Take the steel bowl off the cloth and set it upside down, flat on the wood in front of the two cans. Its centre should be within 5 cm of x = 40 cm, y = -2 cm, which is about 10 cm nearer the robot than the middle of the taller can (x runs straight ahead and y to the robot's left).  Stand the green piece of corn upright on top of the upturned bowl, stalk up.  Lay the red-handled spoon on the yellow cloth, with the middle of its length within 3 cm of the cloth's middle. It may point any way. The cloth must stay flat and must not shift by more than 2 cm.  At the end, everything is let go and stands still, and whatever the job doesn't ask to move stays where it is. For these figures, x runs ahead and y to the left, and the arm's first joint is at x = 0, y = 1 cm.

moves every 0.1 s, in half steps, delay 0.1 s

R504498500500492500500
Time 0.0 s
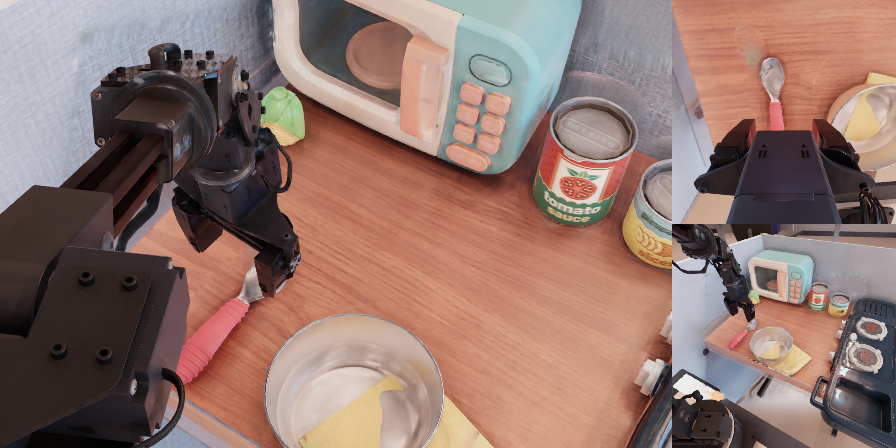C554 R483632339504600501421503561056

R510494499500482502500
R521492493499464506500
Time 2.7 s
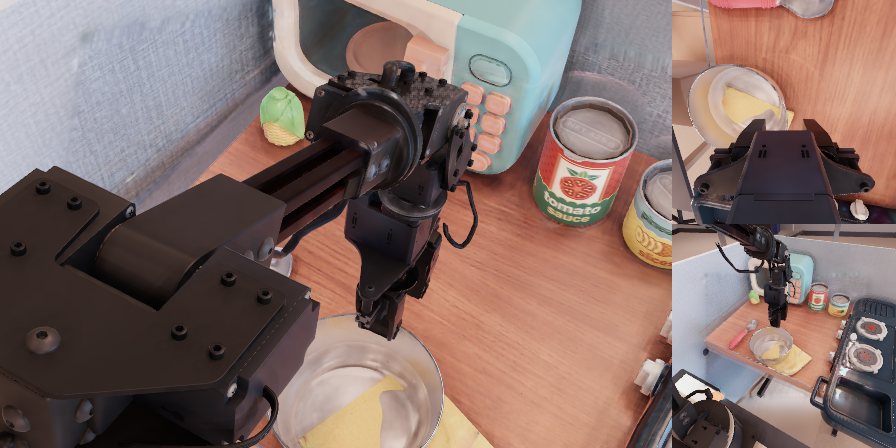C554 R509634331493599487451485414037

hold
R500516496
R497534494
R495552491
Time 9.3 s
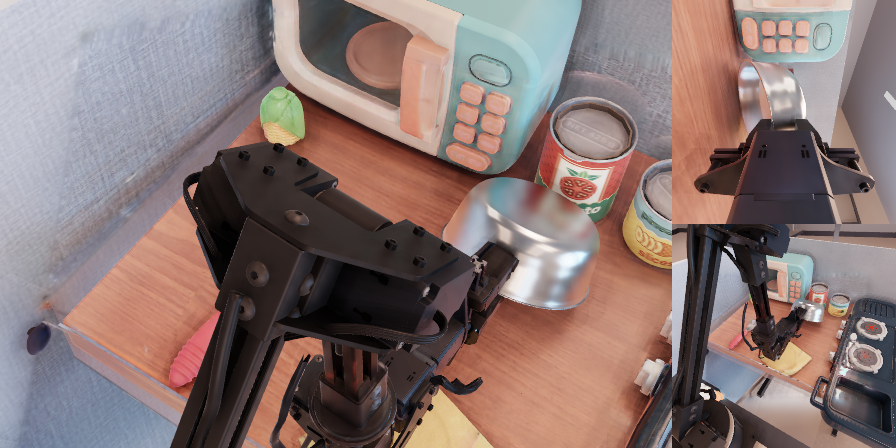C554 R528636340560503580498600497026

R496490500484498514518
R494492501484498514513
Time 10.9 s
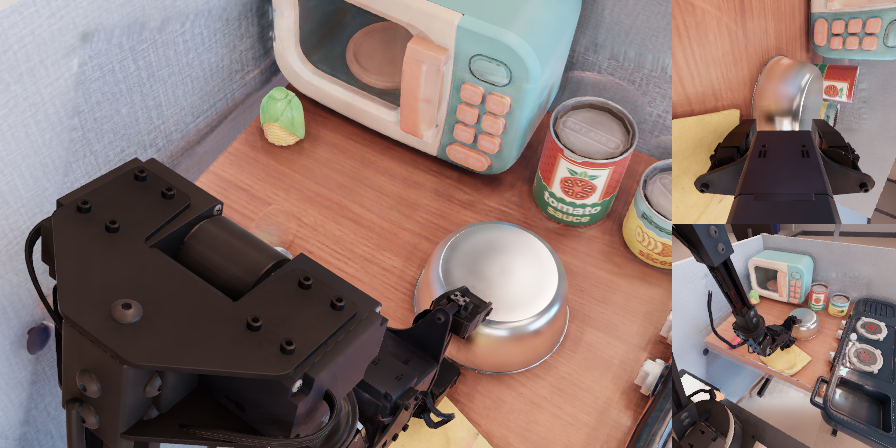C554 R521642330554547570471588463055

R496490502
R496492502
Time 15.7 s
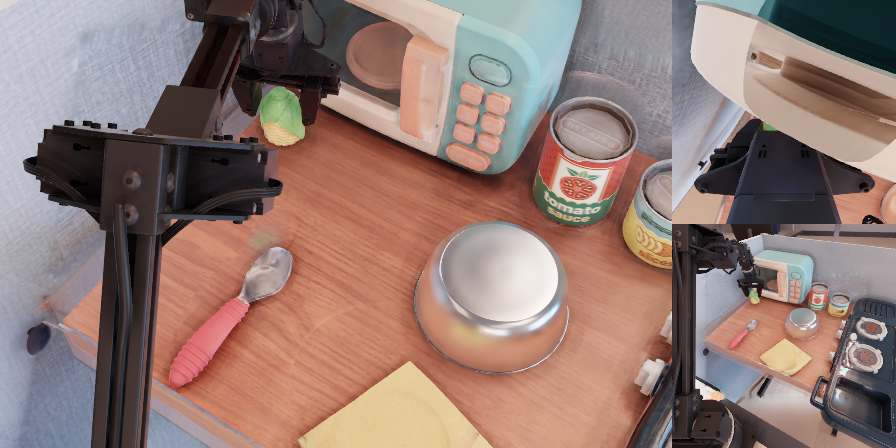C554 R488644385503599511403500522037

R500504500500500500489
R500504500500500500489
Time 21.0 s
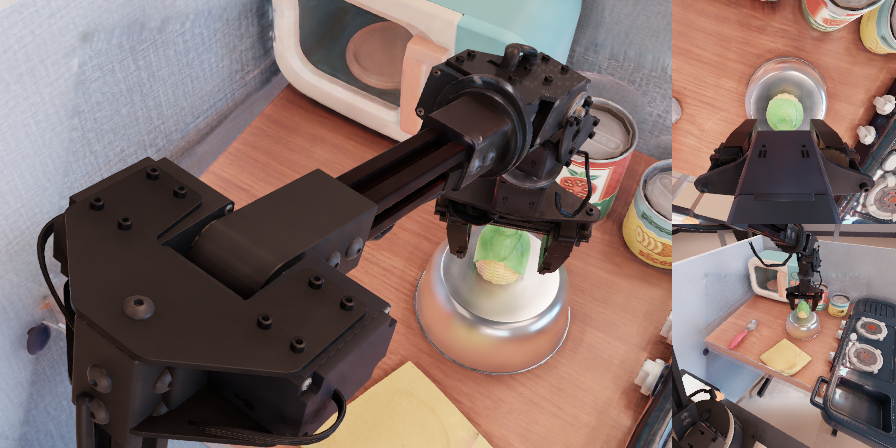C554 R527628340502599510403500523051

R386484489496516500500
R373516485490520503500
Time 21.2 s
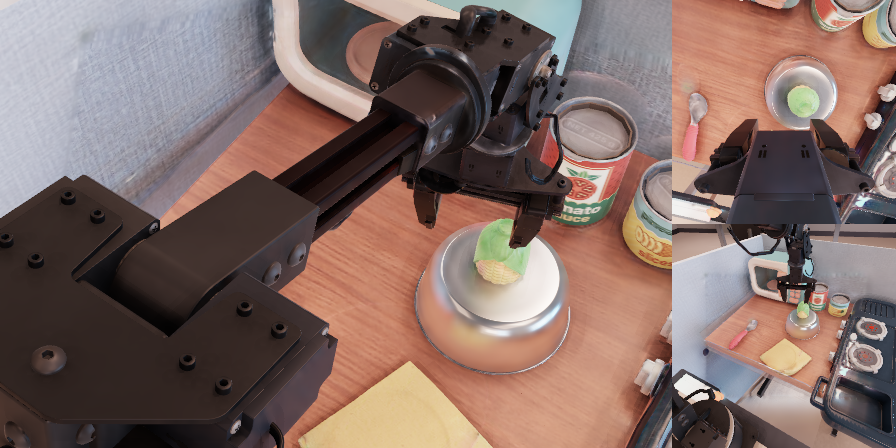C554 R519623340502599510404499529051

R377528484488526503500
R382538486488528503492
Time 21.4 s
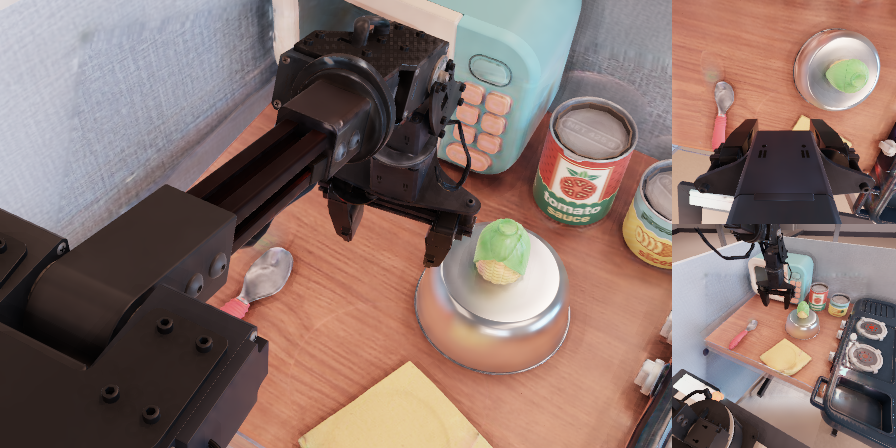C554 R506625338501600506408498539051

R381546484488528503492
R393556484490520501495
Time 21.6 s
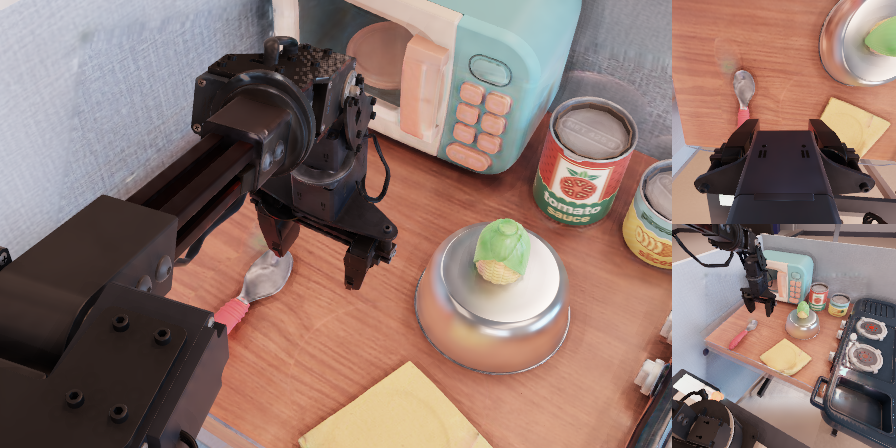C554 R494629337500600502414499550046

R404564485494512501500
R436558487494504501500
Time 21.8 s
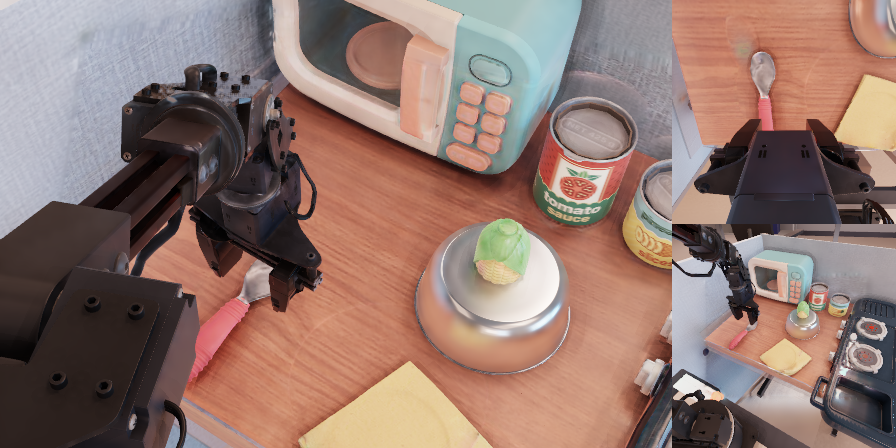C554 R484634336500600501418499557044

R464548488494496499500
R485528494
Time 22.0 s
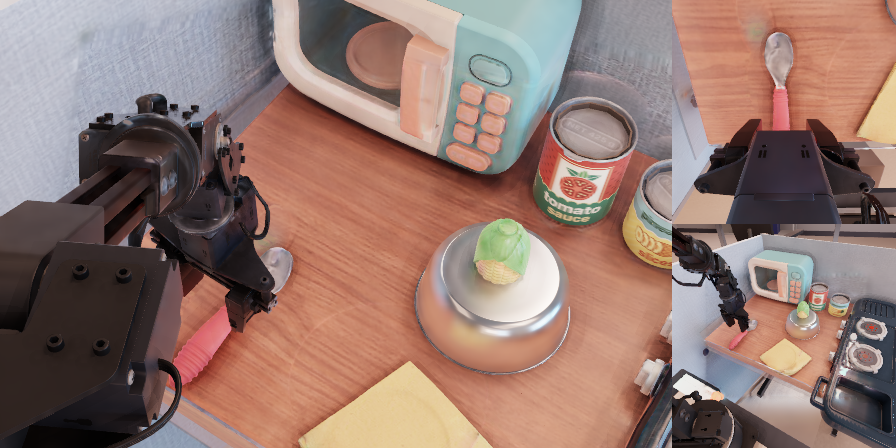C554 R478639335499600501418499557044

R493512495
R500502496
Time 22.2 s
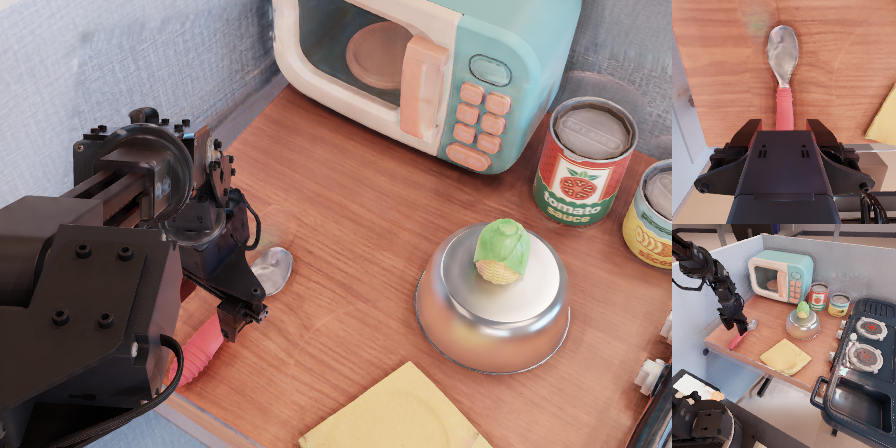C554 R477641335499600500418500557044

R500502496
R500504496
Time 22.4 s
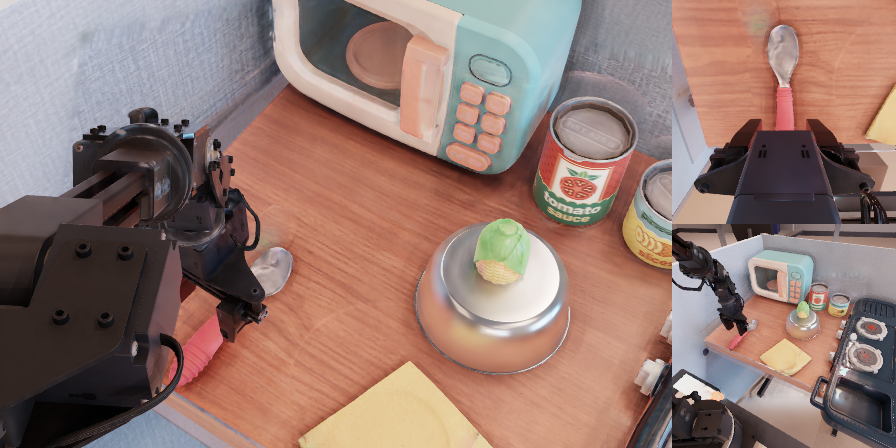C554 R477641335499600500418500557044

hold
hold
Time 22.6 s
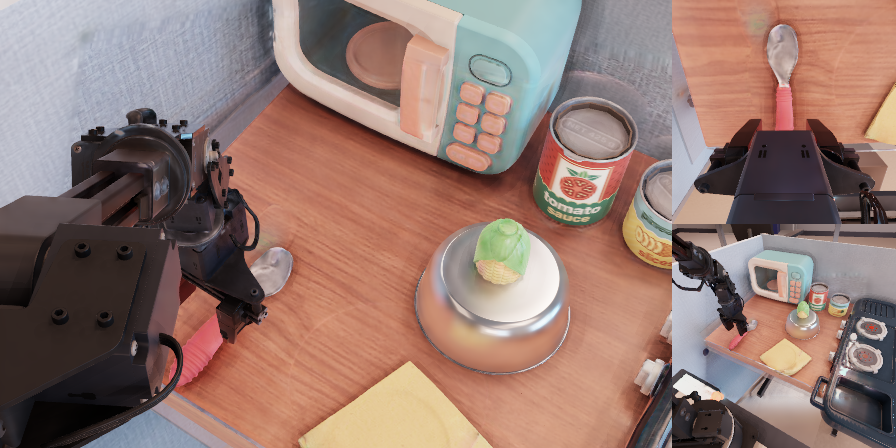C554 R477642335500600499418500557044

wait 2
R500514500
R500526500
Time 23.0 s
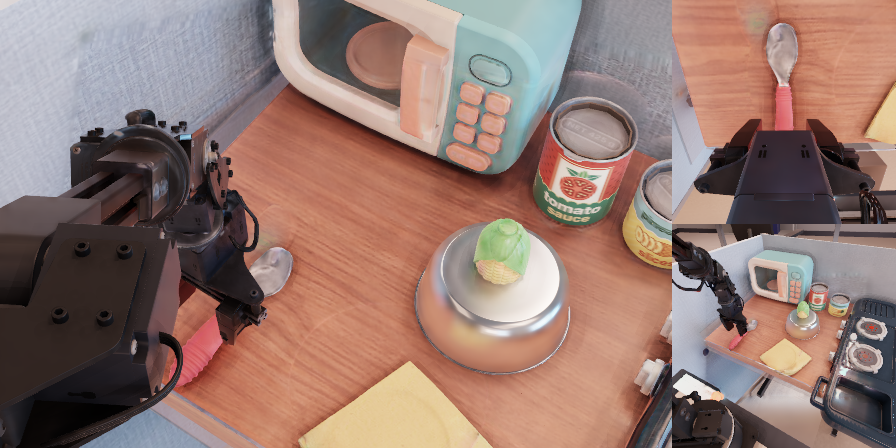C554 R477642335500600500418500557044

R500538496
R500540498
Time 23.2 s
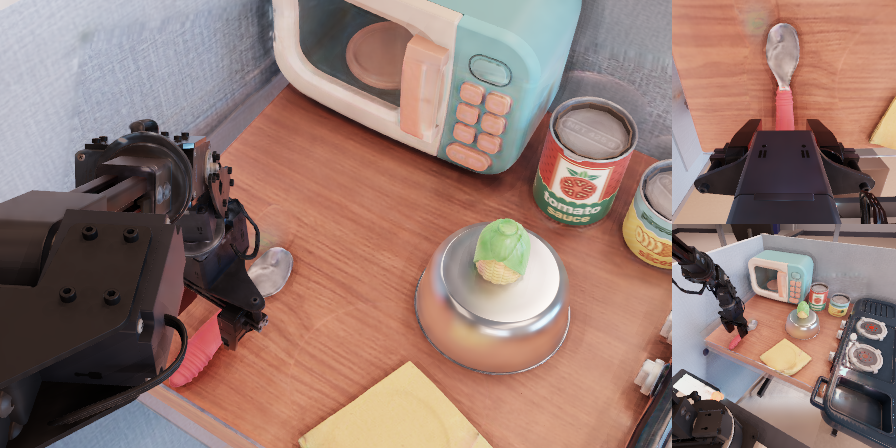C554 R477645335500600500418500557044

R500530498
R500516498
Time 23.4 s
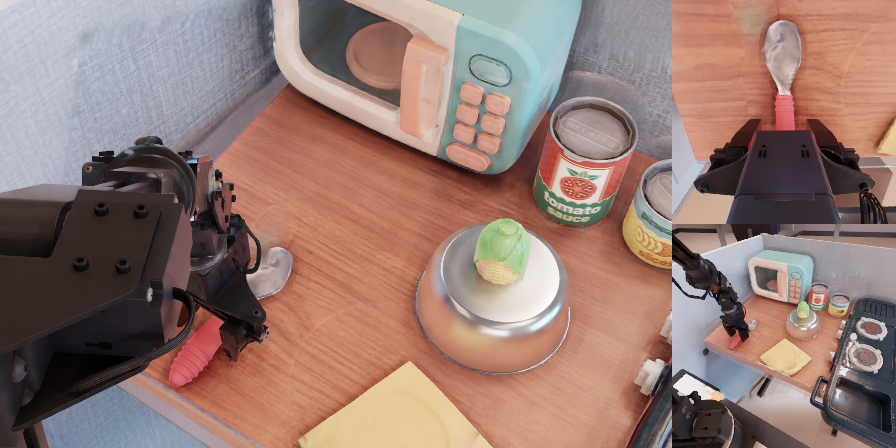C554 R477649335500600499418500557044

R500506498500500500464
R502502500500502500464
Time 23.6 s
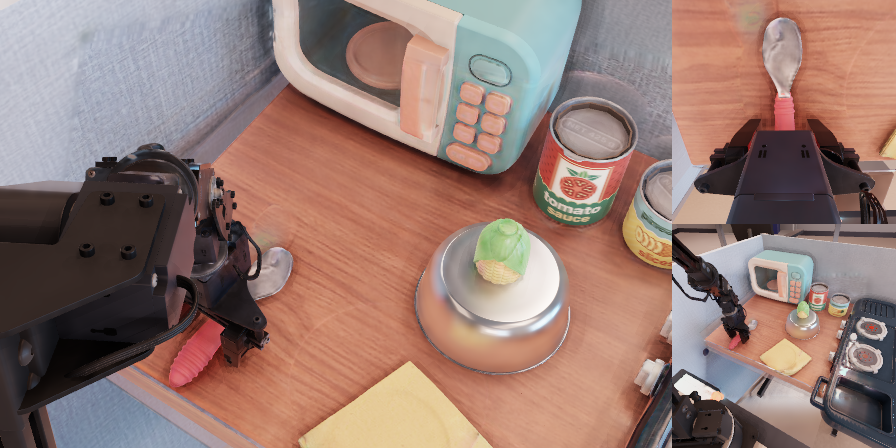C554 R477650334500600499418501557037

R500500502500500500478
R500500502500500500489
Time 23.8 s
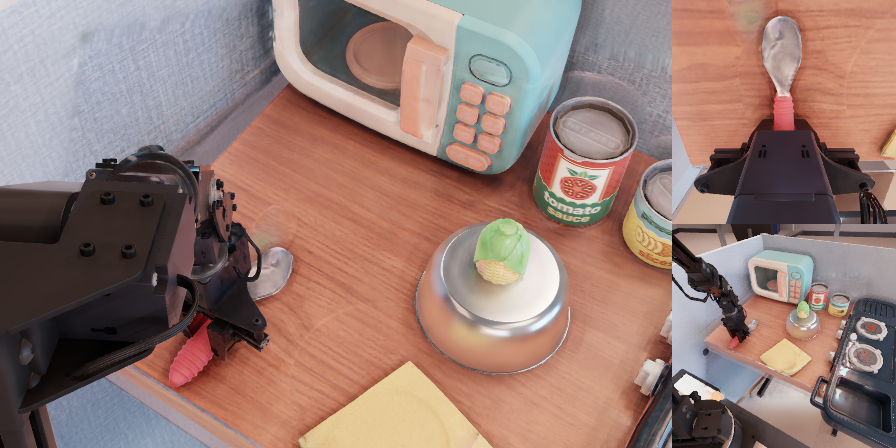C554 R477650334500600499418501557020

R500500500500500500489
R500500500500500500489
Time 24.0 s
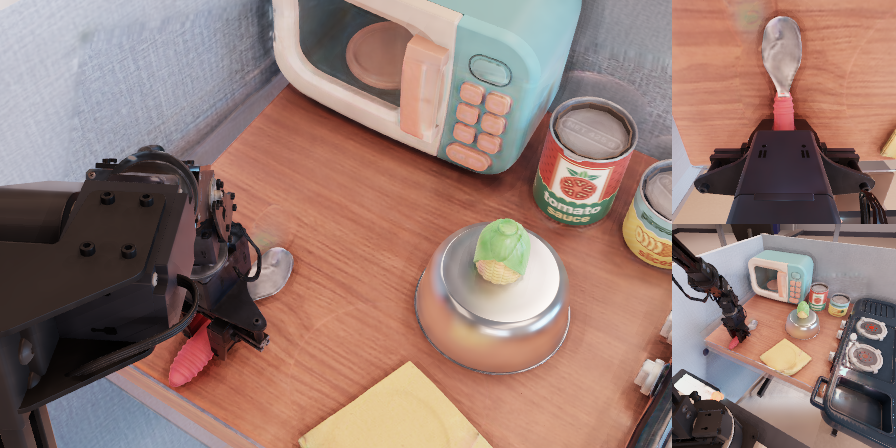C554 R477650334500600499418501557020

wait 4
R502494500
R502488500
R518462486500504500490
R537438476500508500490
R547444470504530500490
